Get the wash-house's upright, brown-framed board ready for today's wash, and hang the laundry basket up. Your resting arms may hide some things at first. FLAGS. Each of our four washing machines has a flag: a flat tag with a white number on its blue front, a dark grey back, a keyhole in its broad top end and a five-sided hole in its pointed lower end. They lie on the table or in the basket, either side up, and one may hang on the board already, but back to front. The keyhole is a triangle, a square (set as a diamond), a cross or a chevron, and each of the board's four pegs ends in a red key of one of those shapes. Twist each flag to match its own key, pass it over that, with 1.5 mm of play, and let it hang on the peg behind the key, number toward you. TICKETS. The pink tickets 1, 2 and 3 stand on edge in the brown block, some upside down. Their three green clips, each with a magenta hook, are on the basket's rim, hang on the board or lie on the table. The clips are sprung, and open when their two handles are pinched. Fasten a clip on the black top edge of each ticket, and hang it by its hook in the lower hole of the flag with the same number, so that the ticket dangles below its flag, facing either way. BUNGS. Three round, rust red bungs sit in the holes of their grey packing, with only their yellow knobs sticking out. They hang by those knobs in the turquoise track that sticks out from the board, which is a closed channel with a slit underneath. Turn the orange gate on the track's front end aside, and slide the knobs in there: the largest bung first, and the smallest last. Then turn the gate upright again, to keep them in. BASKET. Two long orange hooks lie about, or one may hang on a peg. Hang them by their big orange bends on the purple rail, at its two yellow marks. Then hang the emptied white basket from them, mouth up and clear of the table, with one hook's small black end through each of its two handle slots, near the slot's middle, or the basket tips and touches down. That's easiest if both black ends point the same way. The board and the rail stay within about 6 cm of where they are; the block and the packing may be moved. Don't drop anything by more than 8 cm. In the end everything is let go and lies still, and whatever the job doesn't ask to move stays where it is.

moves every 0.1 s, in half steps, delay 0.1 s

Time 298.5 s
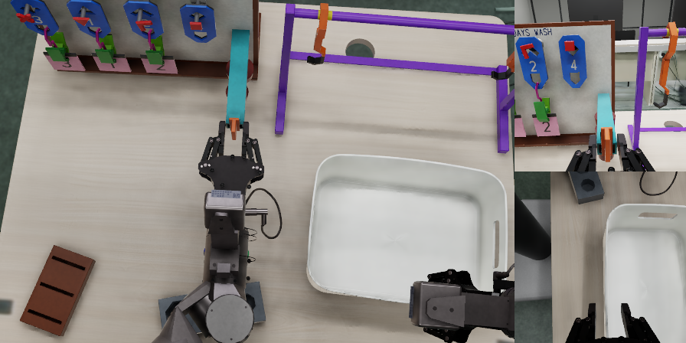C573 R555717273453587515512490599031e631613214 L494709334505499600600501495025e435678222

R482520507 L502502470
R486516507 L503502476
R490516507 L503500480
R492514504 L503502480
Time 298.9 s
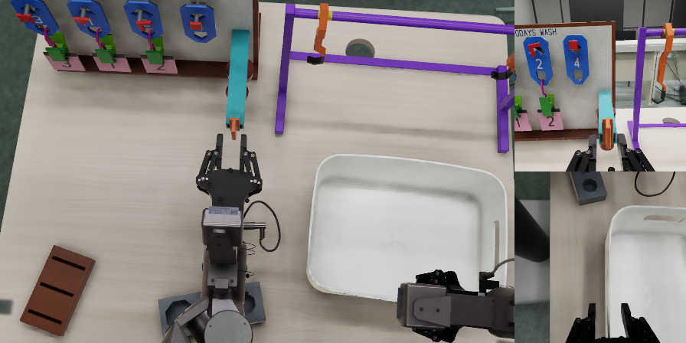C573 R552721273452587515512490599031e630622211 L493709329505500600600501495025e433677219

R494510506 L503500482
R494510504 L503500484
R496508504 L503500490
R494508502 L504500494
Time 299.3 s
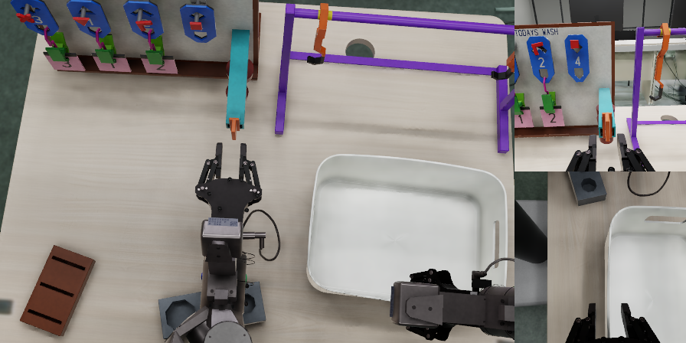C573 R551723274452586515512490599031e628627210 L493709326505500600600501495025e433677217

R494510504
R496508502
R498504502500500500469
R500502502500500500469 Le497500510
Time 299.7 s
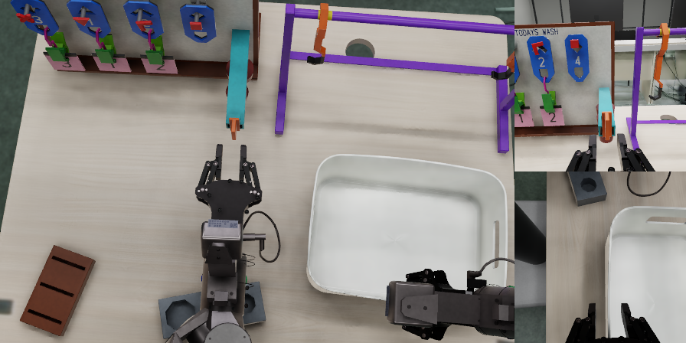C573 R550725274452586515512490599025e627629209 L493709326505500600600501495025e432677217

R500500502500500500482 Le497500510
hold
hold
hold
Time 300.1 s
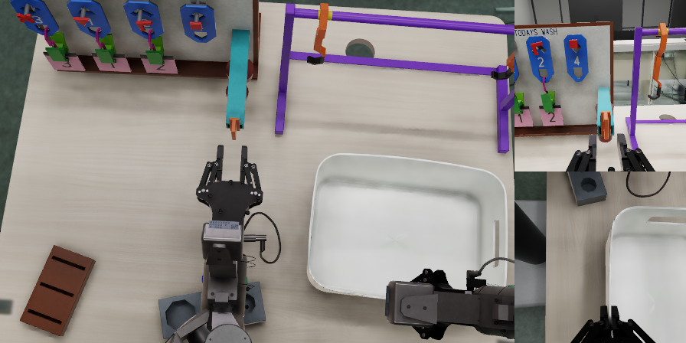C573 R550725274452586515512490599004e627629209 L493709326505500600600501495025e432677218

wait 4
R500482500
R500462500
R493456516
R486460533502496502498
R479478553504496502498
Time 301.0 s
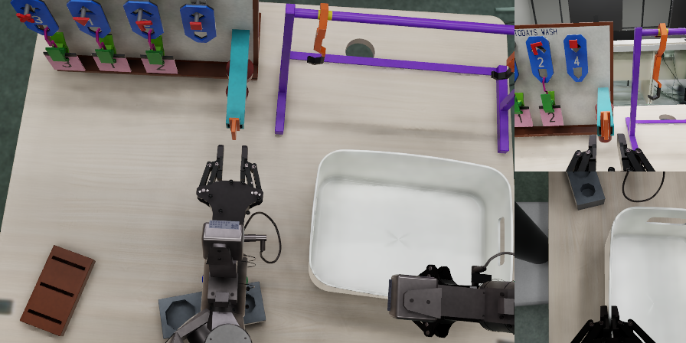C573 R549719275452587513511491599004e628627211 L493709326505500600600501495025e432677218

R476494564
R474502566
R474504566504498504498
R482508561
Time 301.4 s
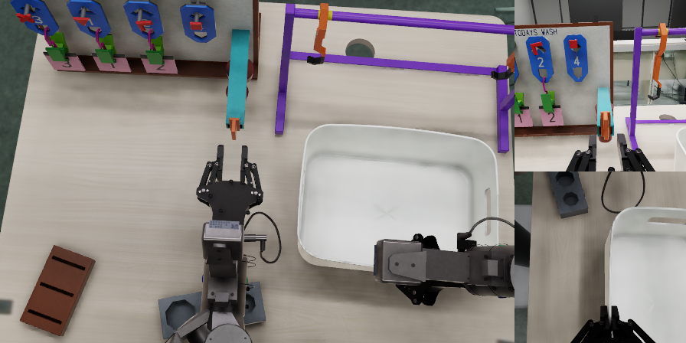C573 R546719286452587513510491599004e624639214 L493709326505500600600501495025e432677218

R487506555
R491504545
R494502536
R496500528
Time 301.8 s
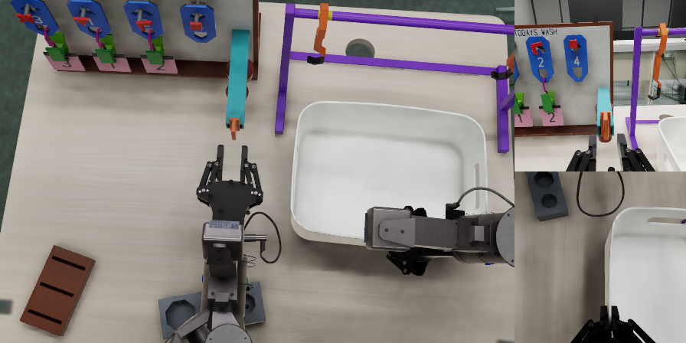C573 R544721295451586513510490599004e619646219 L493709326505500600600501495025e432677218

R497500524
R497500520
R499500518
R499498518
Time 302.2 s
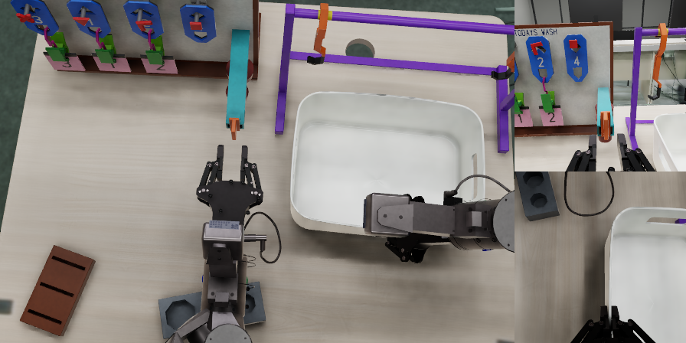C573 R544722299451586513510490599004e618649222 L493709326505500600600501495025e432677218

R499498518
R497498514
R496496508
R496496504
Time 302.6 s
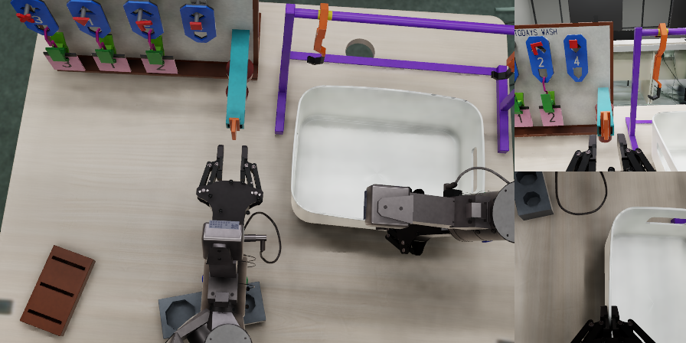C573 R544723301451586513510490599004e617650223 L493709326505500600600501495025e432677218

R496496504
R496496502
R498496502
R498496502
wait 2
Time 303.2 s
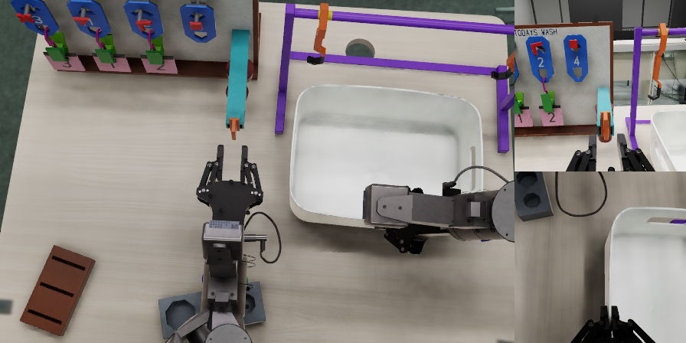C573 R544722301451586514509490599004e616650224 L493709326505500600600501495025e432677218

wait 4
R503500518
R504500536500498500498
R505502544
R503502546
R505502546
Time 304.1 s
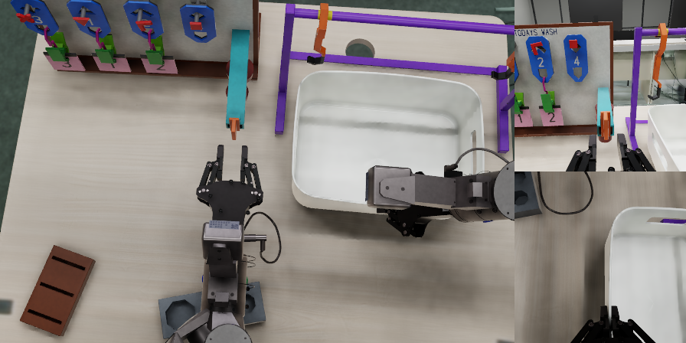C573 R545722308451586513508489599004e615651228 L493709326505500600600501495025e432677218

R505500546
R502488540
R500478536
R500472536e500486536
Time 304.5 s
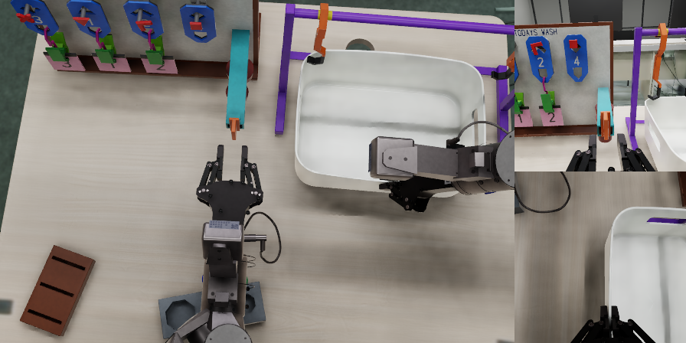C573 R546721316451586513508489599004e612653234 L493709326505500600600501495025e432677218

R502472534e502482538
R508472536
R506474536
R502480536
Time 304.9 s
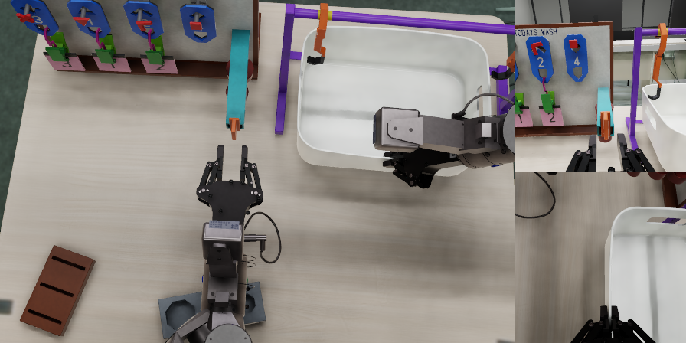C573 R547715323451586513508489599004e612650241 L493709326505500600600501495025e432677218

R500486532e496484534
R500492526e500482532
R505496516
R505496514
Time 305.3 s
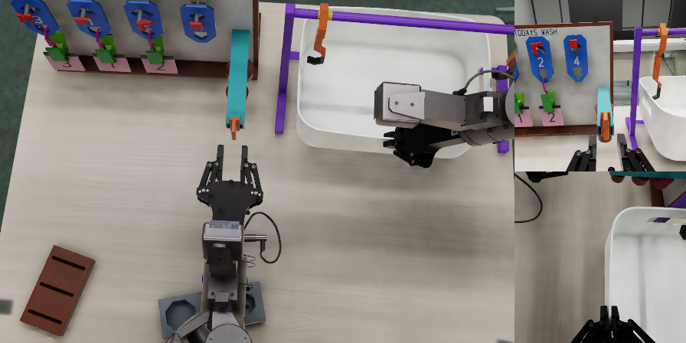C573 R547713329451586513508489599004e612648246 L493709326505500600600501495025e432677218

R501496512
R499496514e499486522
R499498514e501482522
R505496516
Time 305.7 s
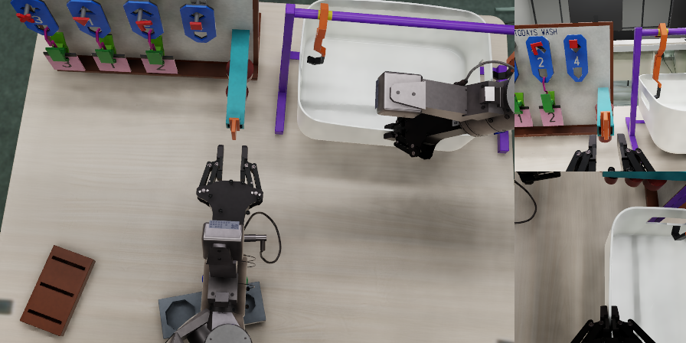C573 R547712331450586513509490599004e611647248 L493709326505500600600501495025e432677218

R505496516
R498498508
hold
hold
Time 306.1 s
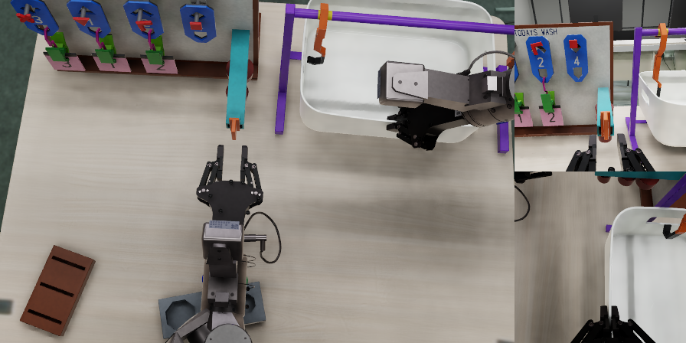C573 R548711334451586514509489599004e611645250 L493709326505500600600501495025e432677218

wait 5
R506502500
R512502501502502498498
R518502501
R522502499
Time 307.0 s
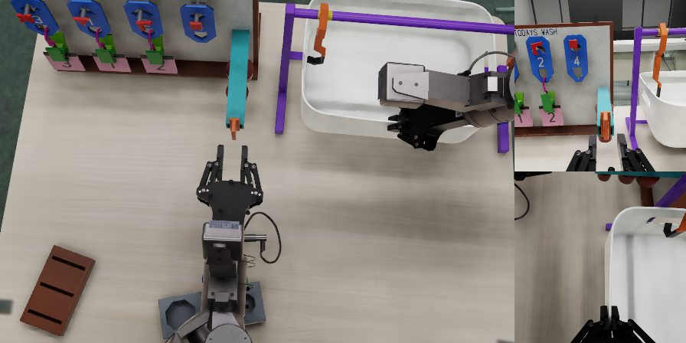C573 R549711334452586514509489599004e612645250 L493709326505500600600501495025e432677218

R522500499e514482499
R520500499e514480501
R516500501
R508506502
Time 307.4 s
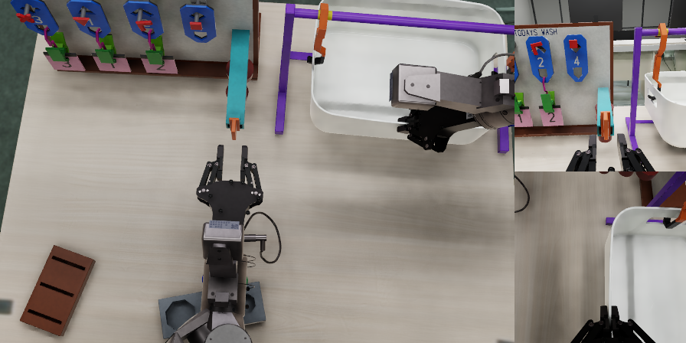C573 R552711334452586514509489599004e613643250 L493709326505500600600501495025e432677218

R504510500
R502514500
R500516498
R500510498
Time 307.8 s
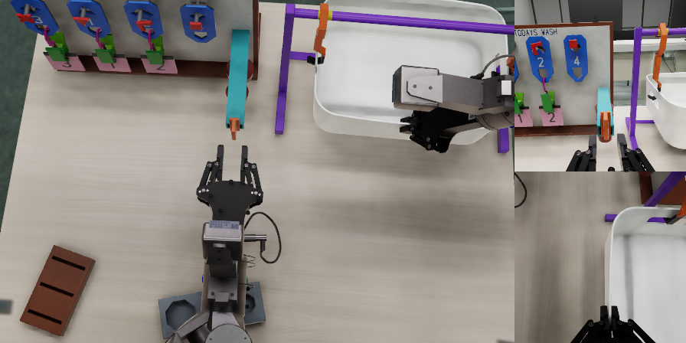C573 R553713334452586515509488599004e614643250 L493709326505500600600501495025e432677218

R500504498e502492506
Re502492506
R504500502
hold
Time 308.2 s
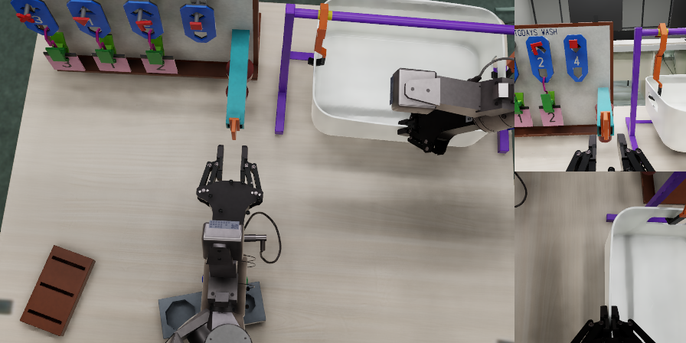C573 R552714334452586514509489599004e614642250 L493709326505500600600501495025e432677218

hold
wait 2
R500500500500500500528
R500500500500500500528
R502502498498500500521
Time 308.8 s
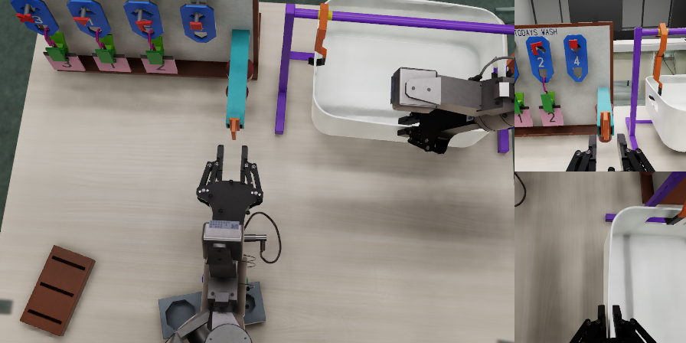C573 R553714334452586515509488599018e614642250 L493709326505500600600501495025e432677218

hold
hold
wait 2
R508484498
R518466495
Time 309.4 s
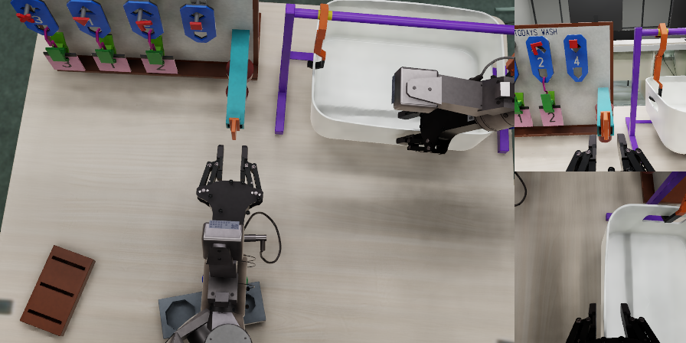C573 R553714333452586514509489599030e614642250 L493709326505500600600501495025e432677218

R526454496
R528454496
R527466484502502500520 L478506503498510502524
R527478474504504500520 L456512505496520504524
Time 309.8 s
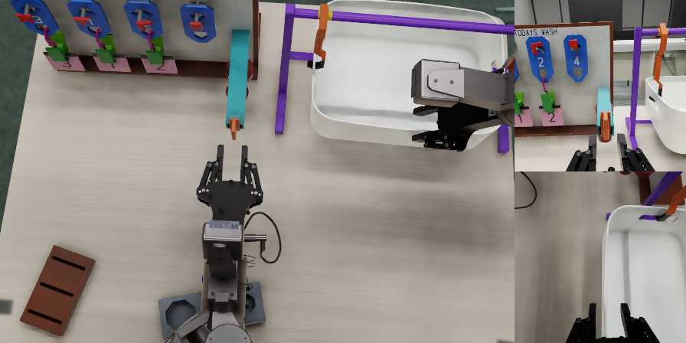C573 R557706332451586514509489599034e618638247 L493709326507500600600501493029e430676218

R524486465502504500513e532468462 L438500500494516504516
R522486461e530466464 L438486496490512503500
R524484461500502500500 L442480497492506502500
R520484463 L440480501494498502500
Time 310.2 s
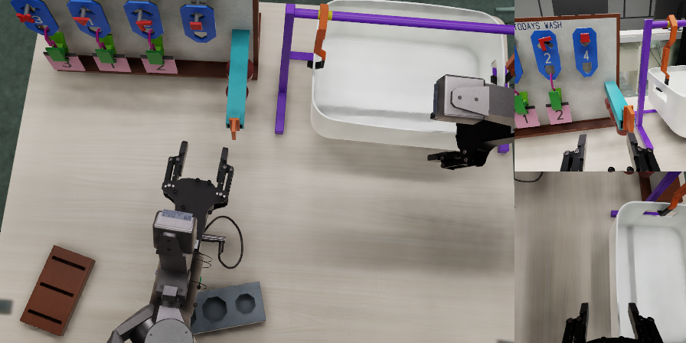C573 R561702325451586516511488599050e623633241 L482709326517506598598502483049e415672217

R513492477 L466488500
R509492479 L472490504500496500500
R509490475 L466494506500494500500
R511490475 L462494508502494500500
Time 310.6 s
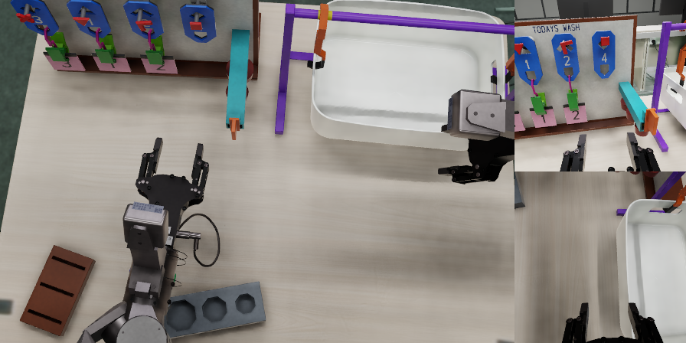C573 R564699320451586516512488599050e626629235 L474707326515508599599502485049e409668215

R507494486 L478496505
R503496488500502500500 L482498505500496500500
R503494488 L480498505e501500490
R505496486 L480496505500496500500e501500490
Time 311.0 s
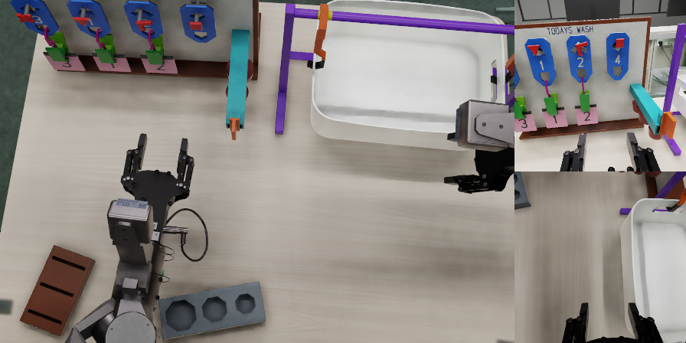C573 R565698317451586517512488599050e628626232 L469706328512507599599502488049e407667215

R505496490 L484498505
R503496490 L488498505500496498500
R502496492 L486496505
R503496490 L486496505500496498500
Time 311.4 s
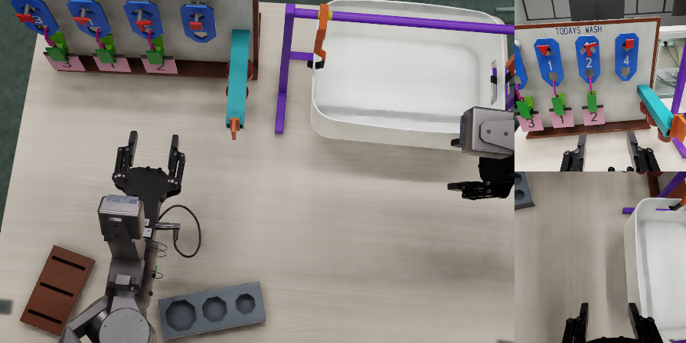C573 R565697315451586517512488598050e629624230 L466706329510508599599502490049e407667214

R504498492 L488496503
R502498496 L494498502
hold
hold
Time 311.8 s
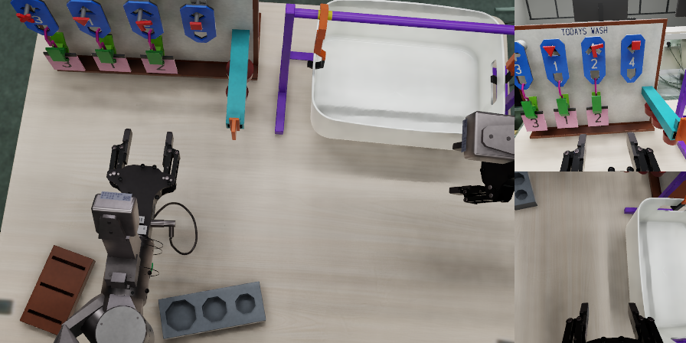C573 R565697313451586517512488599050e629623229 L465705329509508599600501491049e407667214

hold
hold
hold
hold
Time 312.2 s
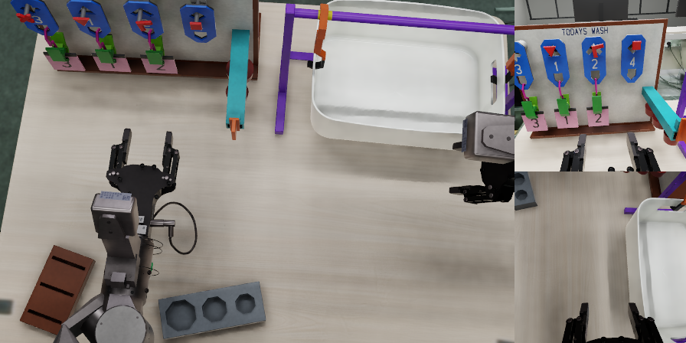C573 R565696313451586517512488598050e629623229 L465705329509508599600501491049e407667214

hold
hold
hold
hold
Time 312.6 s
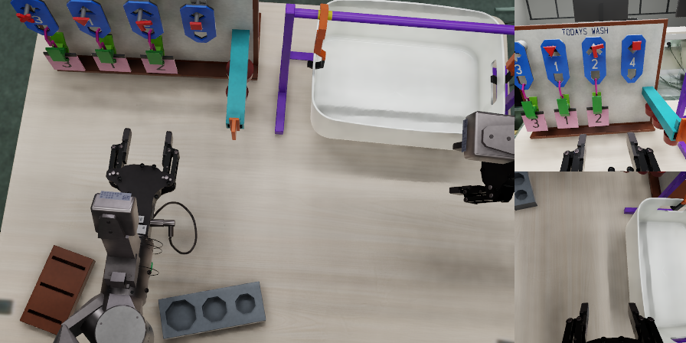C573 R566697313451586517513488598050e629623229 L465705329509508599600501491049e407667214

hold
hold
hold
hold
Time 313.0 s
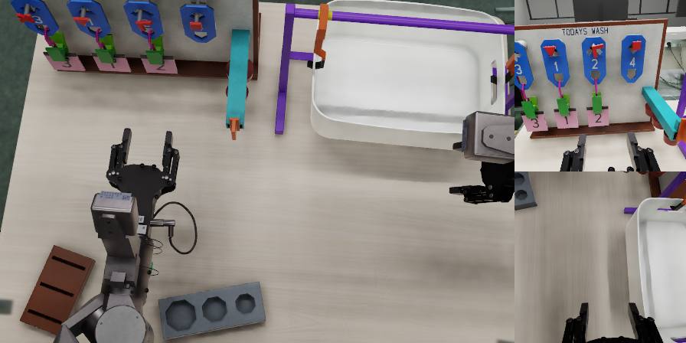C573 R566697313451586517513488598050e629623229 L465705329509508599600501491049e407667214

done
